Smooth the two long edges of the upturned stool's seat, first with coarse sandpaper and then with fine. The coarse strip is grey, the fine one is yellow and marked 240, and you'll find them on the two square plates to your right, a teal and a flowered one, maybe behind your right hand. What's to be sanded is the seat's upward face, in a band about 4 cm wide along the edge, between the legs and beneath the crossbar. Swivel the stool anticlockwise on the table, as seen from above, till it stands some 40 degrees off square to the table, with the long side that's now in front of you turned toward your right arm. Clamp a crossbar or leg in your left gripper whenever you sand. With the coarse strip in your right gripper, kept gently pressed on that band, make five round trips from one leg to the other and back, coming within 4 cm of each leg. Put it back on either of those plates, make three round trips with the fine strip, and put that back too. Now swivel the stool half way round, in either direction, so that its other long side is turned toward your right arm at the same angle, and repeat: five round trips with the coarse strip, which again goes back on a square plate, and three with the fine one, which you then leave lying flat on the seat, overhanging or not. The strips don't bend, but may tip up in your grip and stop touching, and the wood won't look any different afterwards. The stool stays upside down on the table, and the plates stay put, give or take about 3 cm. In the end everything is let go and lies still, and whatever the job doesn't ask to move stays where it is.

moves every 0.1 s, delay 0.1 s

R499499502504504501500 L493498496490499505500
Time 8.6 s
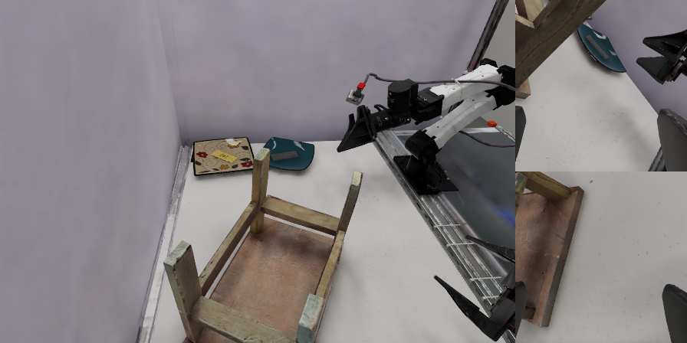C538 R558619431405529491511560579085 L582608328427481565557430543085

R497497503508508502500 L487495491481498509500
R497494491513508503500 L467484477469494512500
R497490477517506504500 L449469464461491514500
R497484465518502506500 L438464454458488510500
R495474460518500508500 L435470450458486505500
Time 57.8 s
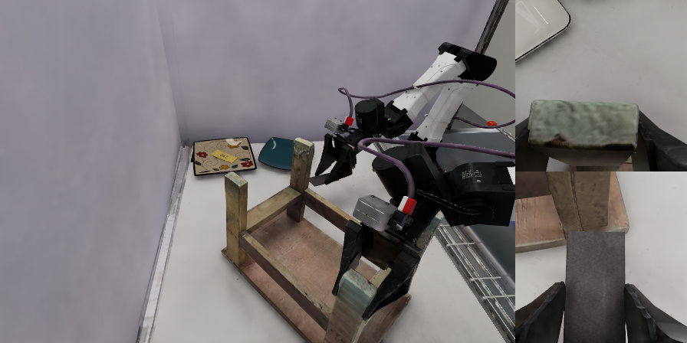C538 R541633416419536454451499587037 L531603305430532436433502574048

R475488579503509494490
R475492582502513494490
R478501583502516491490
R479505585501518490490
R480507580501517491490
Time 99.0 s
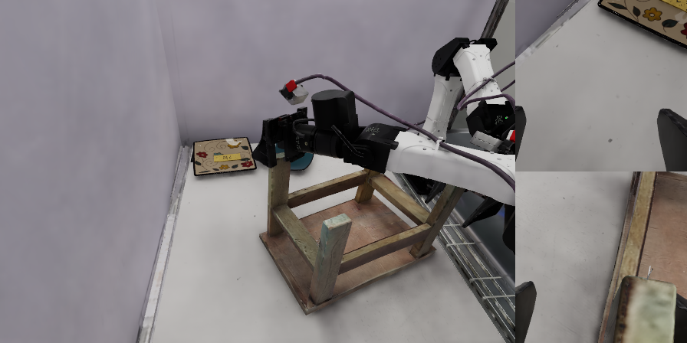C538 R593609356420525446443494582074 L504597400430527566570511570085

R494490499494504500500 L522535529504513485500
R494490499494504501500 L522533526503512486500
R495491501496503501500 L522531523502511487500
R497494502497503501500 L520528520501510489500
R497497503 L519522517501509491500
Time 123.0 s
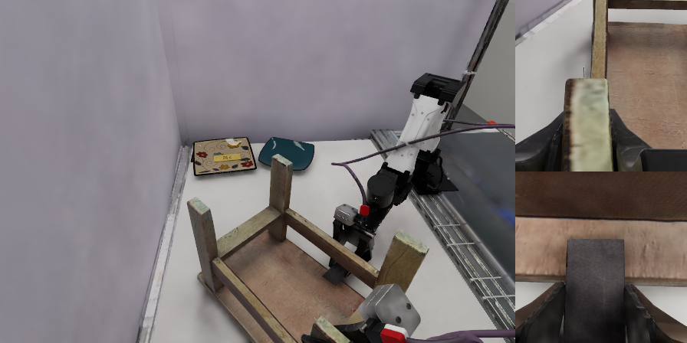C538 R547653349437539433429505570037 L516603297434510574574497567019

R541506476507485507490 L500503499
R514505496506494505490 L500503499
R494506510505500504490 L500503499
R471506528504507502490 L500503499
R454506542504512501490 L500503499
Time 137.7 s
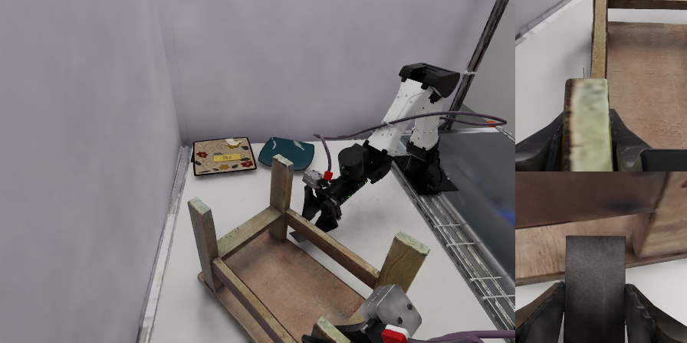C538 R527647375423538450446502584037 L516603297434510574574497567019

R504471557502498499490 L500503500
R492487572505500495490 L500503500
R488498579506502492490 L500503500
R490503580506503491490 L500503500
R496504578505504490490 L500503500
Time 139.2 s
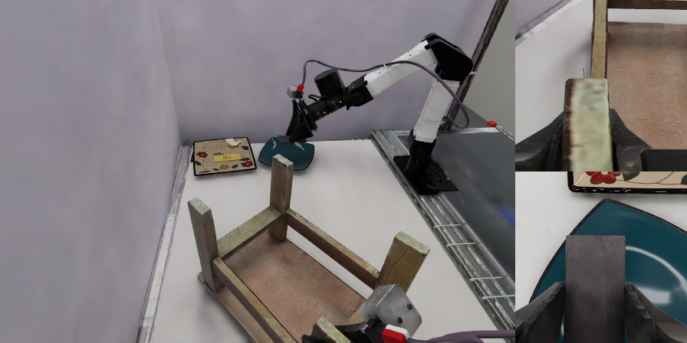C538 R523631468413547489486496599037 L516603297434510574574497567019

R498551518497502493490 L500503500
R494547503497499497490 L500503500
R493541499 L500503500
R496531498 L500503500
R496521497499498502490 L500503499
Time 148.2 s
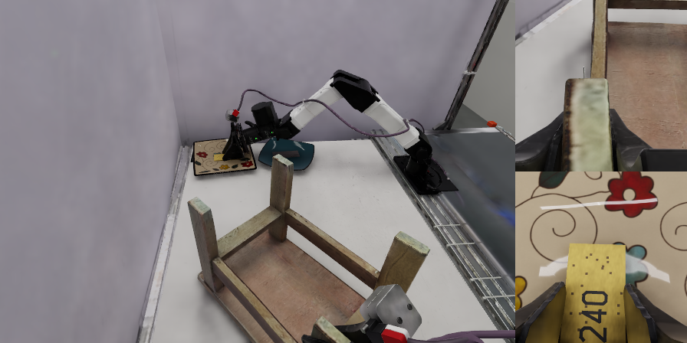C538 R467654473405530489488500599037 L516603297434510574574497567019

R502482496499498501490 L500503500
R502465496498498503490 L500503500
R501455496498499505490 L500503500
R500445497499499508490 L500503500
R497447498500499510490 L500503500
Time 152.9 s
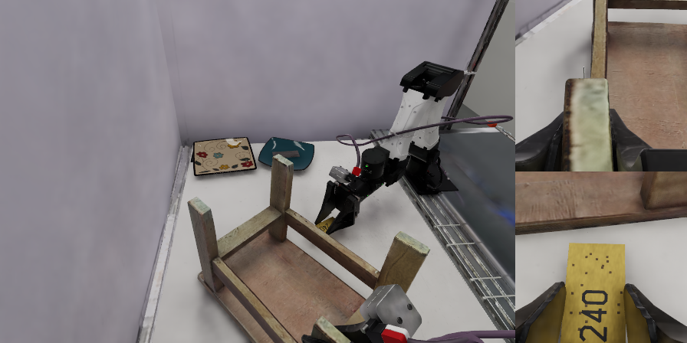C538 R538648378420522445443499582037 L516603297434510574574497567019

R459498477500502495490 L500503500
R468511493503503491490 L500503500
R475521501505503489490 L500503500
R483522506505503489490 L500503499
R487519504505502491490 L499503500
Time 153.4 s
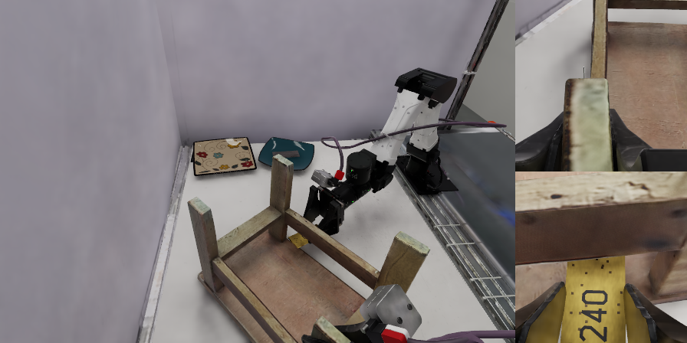C538 R525644370419522446445501584037 L516603297434510574574497567019

R492514502503501494490 L500503500
R494510500502500496490 L500503500
R496509501501500497490 L500503500
R495508500501500497490 L500503500
R495507500 L500503500
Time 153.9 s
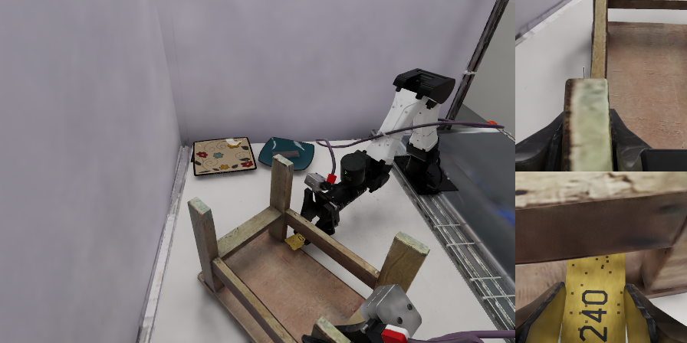C538 R524646371419527448446501584037 L516603297434510574574497567019

R495506500 L500503500
R496505500 L500503500
R498503500 L500503500
L500503500
L499503500
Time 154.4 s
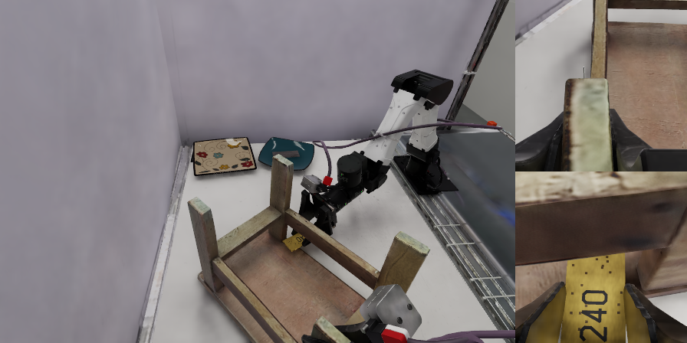C538 R523648372420530448446501584037 L516603297434510574574497567019

L500503500
L500503499
L500503500
R506515505502501493490 L500503500
R511530510504503485490 L499503499
R513533512505503484490 L500503500
R513531513505503485490 L500503500
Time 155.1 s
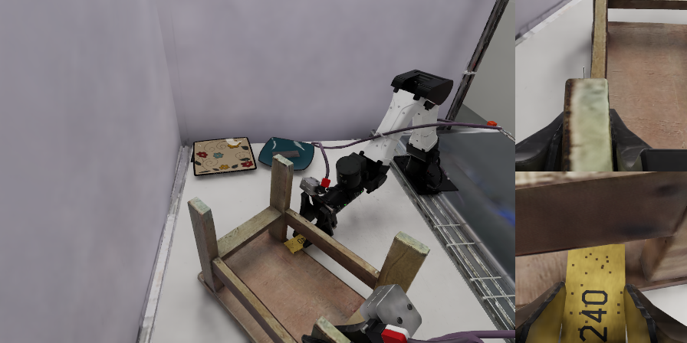C538 R524651372421535449447504585037 L516603297434510574574497567019

R514520501504500491490 L500503500
R519519493504497492490 L500503500
R535518475504492493490 L500503500
R548517458504487494490 L500503499
R568516439505480495490 L499503500
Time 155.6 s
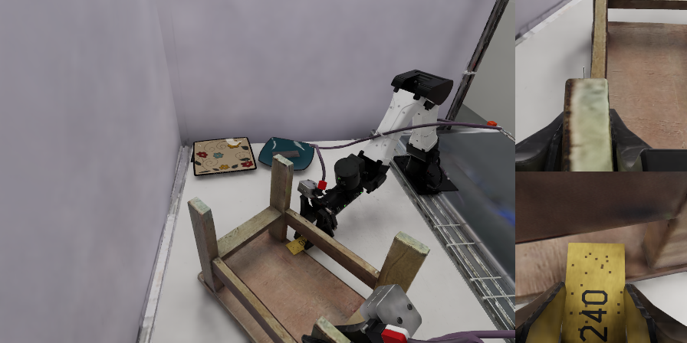C538 R524652372422538450448506585037 L516603297434510574574497567019

R579514431506476498490 L500503500
R579512438508475501490 L500503500
R575511446509476503490 L499503500
R560511463509480504490 L499503500
R546510475509484505490 L500503500
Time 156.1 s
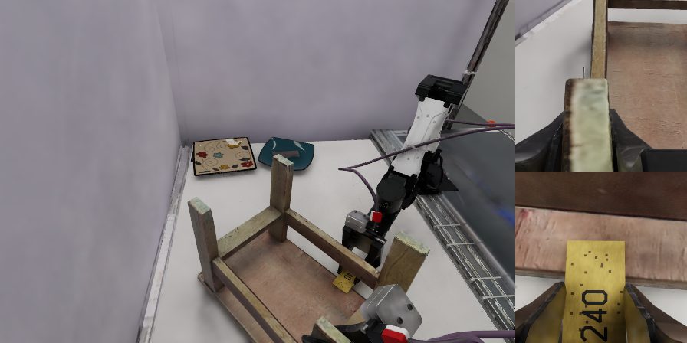C538 R551653345439539431426503567037 L516603297434510574574497567019

R520510495507492503490 L500503500
R500510508506498502490 L499503500
R476510527506506501490 L499503500
R458511542506511500490 L499503500
R439511562505518499490 L500503500
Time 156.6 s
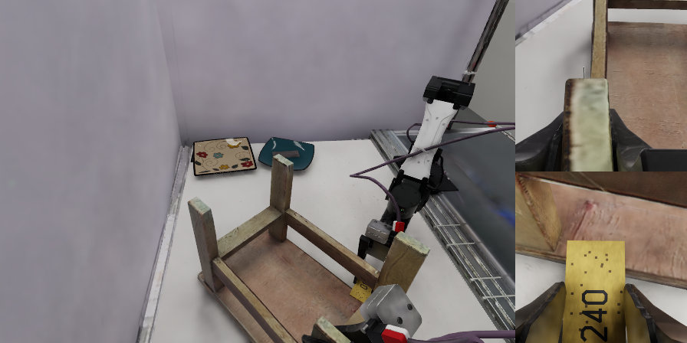C538 R557653341444539427420499561037 L516603297434510574574497567019

R430511574504523497490 L499503499
R438512575501523495490 L499503500
R448512572499523493490 L499503500
R465512556498518493490 L499503500
R478511542498514493490 L499503500
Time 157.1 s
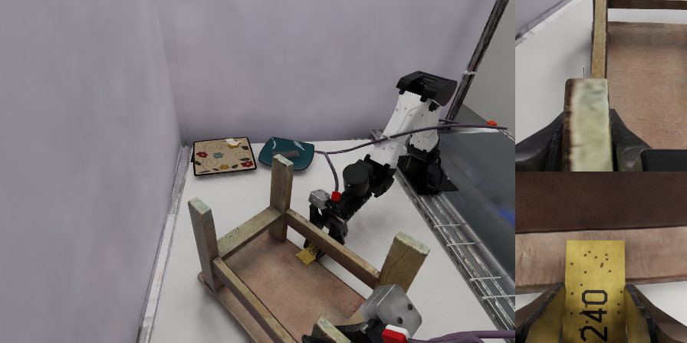C538 R529653368426539446442502581037 L516603297434510574574497567019

R498511516499506494490 L499503500
R512511497501500495490 L499503500
R531511472502493496490 L499503500
R546511455502488497490 L499503500
R566510435503480498490 L499503500
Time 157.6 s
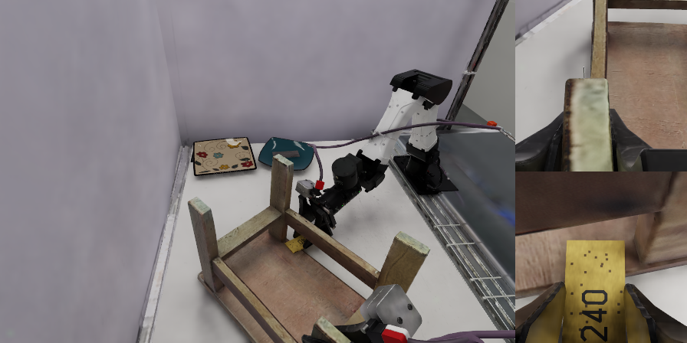C538 R525653372423539450447506585037 L516603297434510574574497567019

R578510427504476499490 L499503499
R579510435506475502490 L499503500
R576509444508476504490 L499503500
R560509461509480505490 L499503500
R545509475508485506490 L499503499
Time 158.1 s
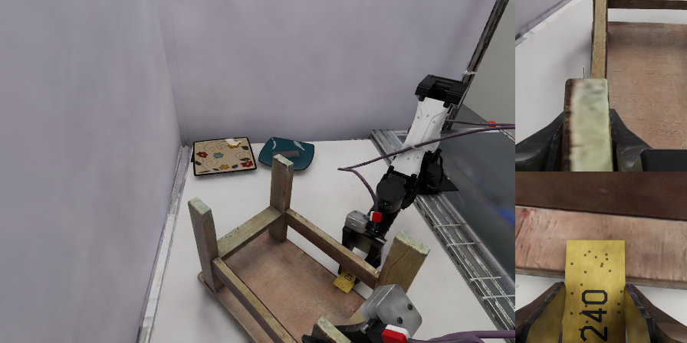C538 R549653347438539432427504568037 L516603297434510574574497567019

R517508495507493504490 L499503500
R498508509506499503490 L499503500
R473508528505507502490 L499503500
R455509542505512501490 L499503500
R437509562504519499490 L499503500
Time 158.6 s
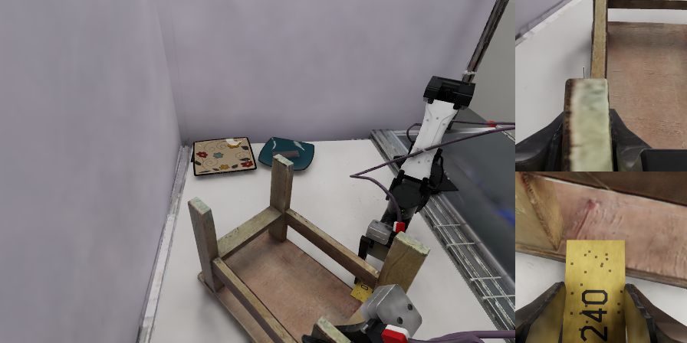C538 R555653342443539428421499562037 L516603297434510574574497567019

R430510573503522497490 L499503500
R438510573500523495490 L499503499
R448510570498522493490 L499503500
R465510555498518493490 L499503500
R478510541497514493490 L499503500
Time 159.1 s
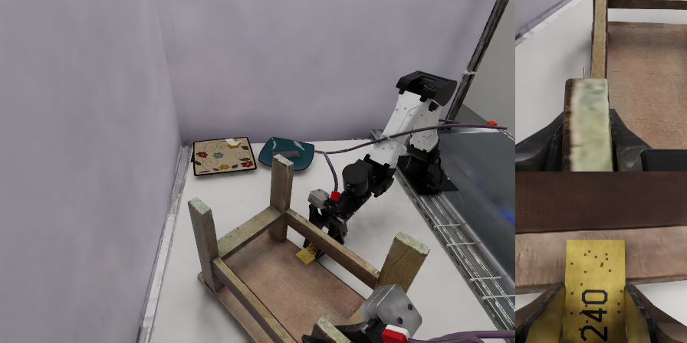C538 R528653368426540446442502581037 L516603297434510574575497567019

R492509522499508495490 L499503500
R500508511500504497490 L499503500
R501499499502500501490 L499503500
R499491492504497505490 L499503500
R499491492504497505490 L499503500
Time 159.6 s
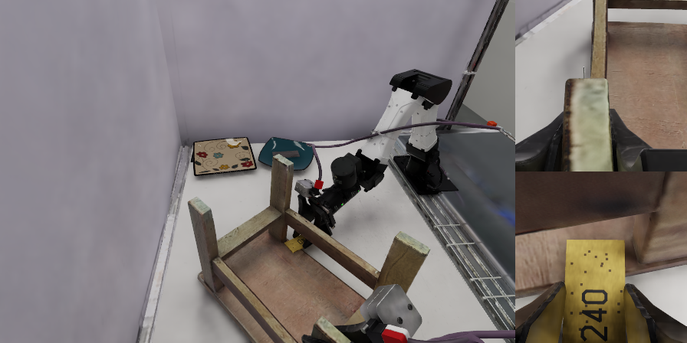C538 R524653374423540450448506585037 L516603297434510574574497567019

R498491495503498504490 L499503500
R501495496503499503490 L499503500
R503498497503499502490 L499503500
R503498497503499502490 L499503500
R503497497503499502490 L499503500
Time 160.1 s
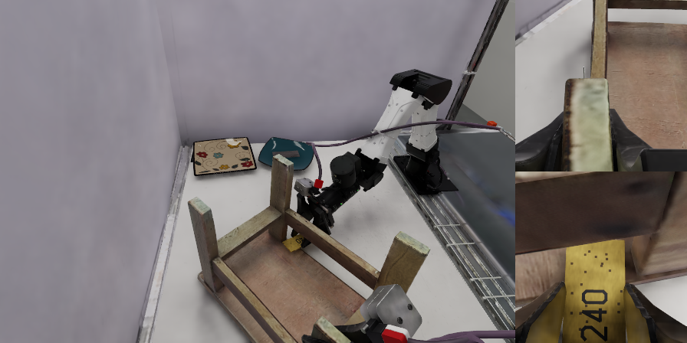C538 R523652373422539450448504585037 L516603297434510574574497567019

R502497498 L499503500
R501497499 L499503500
R499496500 L499503500
R499496501 L499503500
R499495500 L499503500
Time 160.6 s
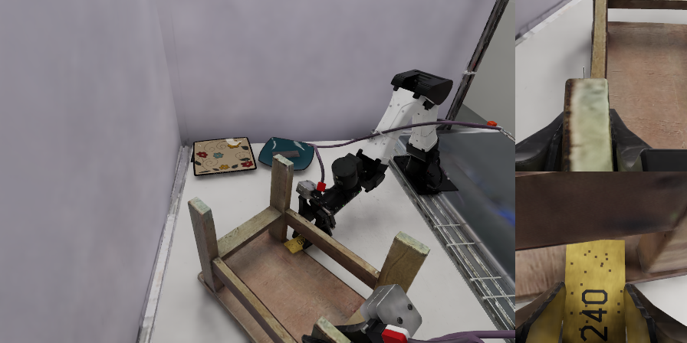C538 R523652373423539450447501585037 L516603297434510574574497567019

R499496499 L499503500
R500496499 L499503500
R500496499 L499503499
R504504502499501496490 L499503500
R508513506500502491490 L499503500
R510517508501503489490 L499503500
R511519510501503488490 L499503500
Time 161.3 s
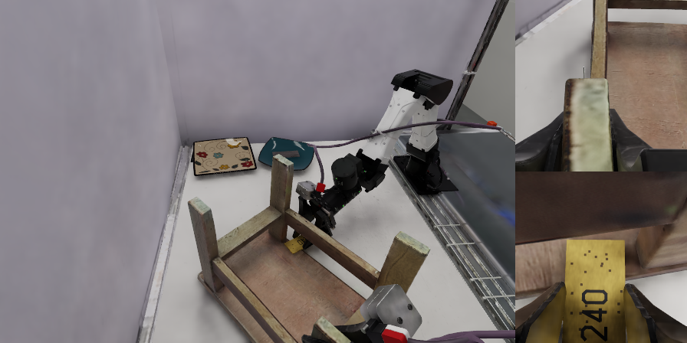C538 R524653373423541451447502585037 L516603297434510574574497567019

R514517501501500490490 L499503500
R518516492501498492490 L499503500
R532515473501492493490 L499503500
R547514455501487494490 L499503500
R564513439501480495490 L499503500
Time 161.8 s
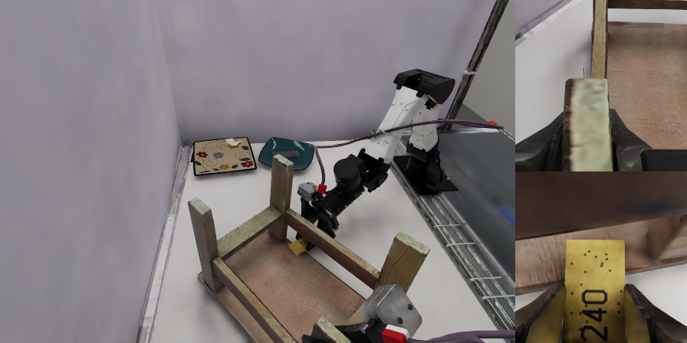C538 R527653370425543451446503584037 L516603297434510574574497567019

R573511433502477497490 L499503500
R574512439504476499490 L499503500
R571511447506476501490 L499503499
R555511464506481502490 L499503500
R540510476506485503490 L499503500
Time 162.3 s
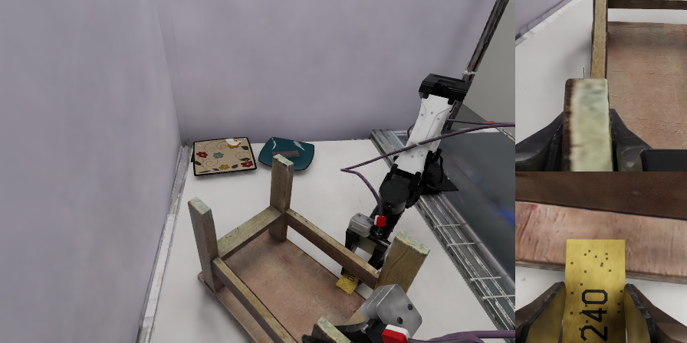C538 R553653344441543432425500566037 L516603297434510574574497567019

R513510496505493502490 L499503500
R494510510504499500490 L499503500
R471511528503506498490 L499503499
R452511543503512498490 L499503500
R434512563502519496490 L499503500
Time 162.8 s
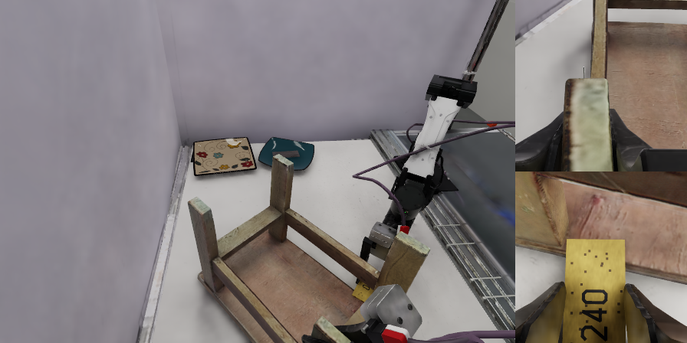C538 R556653342443543430421496561037 L516603297434510574574497567019

R426512574501523495490 L499503500
R434513575498523493490 L499503500
R444513573496523491490 L499503499
R462513557495519491490 L499503500
R476513542494514491490 L499503500
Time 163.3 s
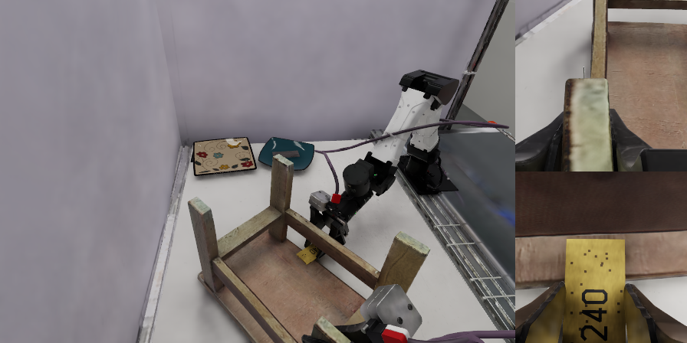C538 R529654368426544449442499582037 L516603297434510574574497567019

R490510522495508493490 L499503500
R498508509496503495490 L499503500
R497492495495499504490 L499503499
R493476484493496513490 L499503500
R492477485494496513490 L499503500
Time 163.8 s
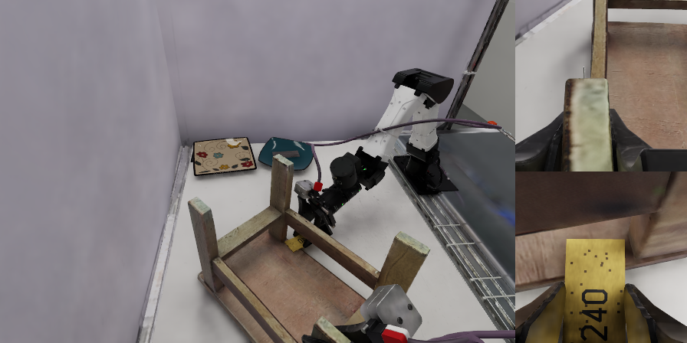C538 R524653374423543453449503586037 L516603297434510574574497567019

R494481489495497510490 L499503500
R497491493497498506490 L499503500
R498497497498498503490 L499503500
R499498497498499503490 L499503500
R499499498498499502490 L499503500
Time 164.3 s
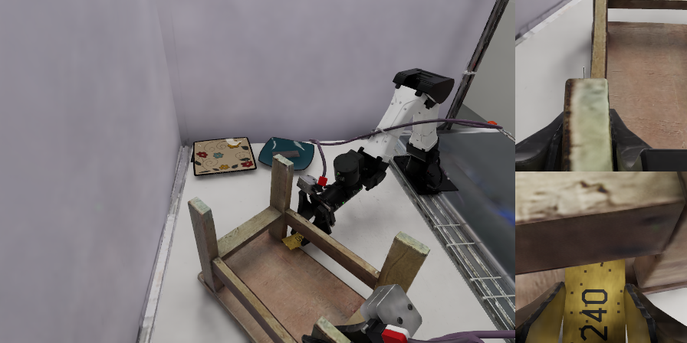C538 R522648372421535450448502585037 L516603297434510574574497567019

L499503500
R501503499 L499503500
R502506500 L499503500
R502508501 L499503500
R503509502 L499503499
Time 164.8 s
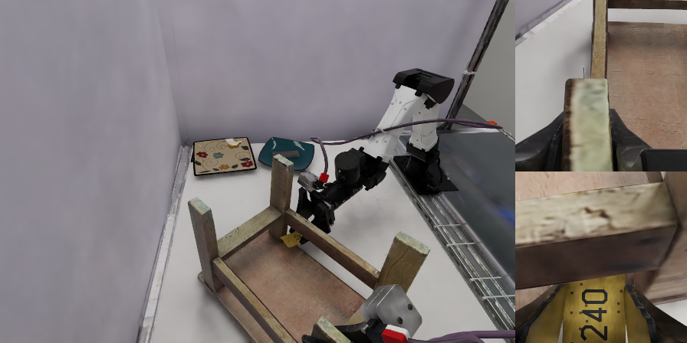C538 R521645371419531449447502585037 L516603297434510574574497567019

R503509502 L499503500
R503509502 L499503500
R502508502 L499503499
R502507502 L499503500
R502505502 L499503500
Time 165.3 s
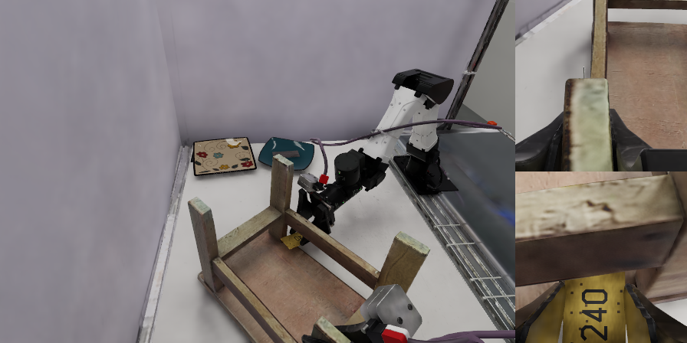C538 R521647371420532449447502585037 L516603297434510574574497567019

R501503502 L499503500
L499503500
L499503500
L499503500
R501501494499497502490 L499503500
R501501487497493503490 L499503500
R500502477494489508490 L499503500
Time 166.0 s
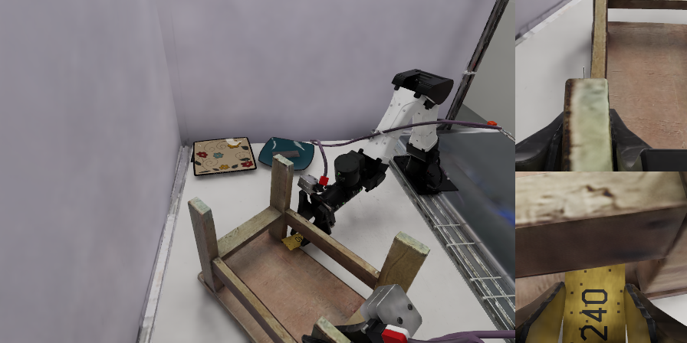C538 R522648371421532449446502584037 L516603297434510574574497567019

R499500468491487512490 L499503500
R496495467490488514490 L500503500
R494487468489489515490 L499503500
R495486473491492512490 L499503500
R496489477493494509490 L499503500
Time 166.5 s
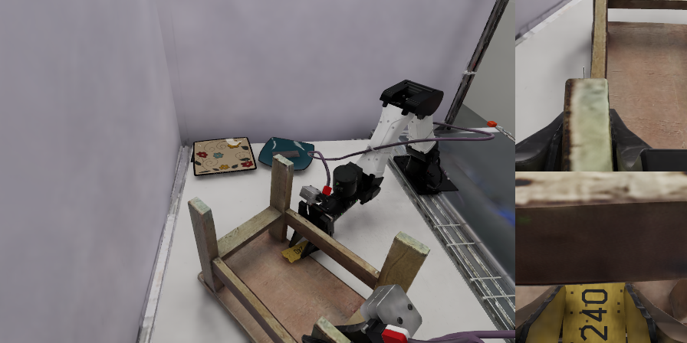C538 R521651364424520439438503578037 L516603297434510574574497567019

R499496483497496504490 L500503500
R501501487500496501490 L499503500
R503505490502497498490 L499503500
R504508491503497497490 L499503500
R503507490502497497490 L499503500
R503506490502497498490 L500503500
R503506490502497498531 L500503500
R503506490502497498531 L499503500
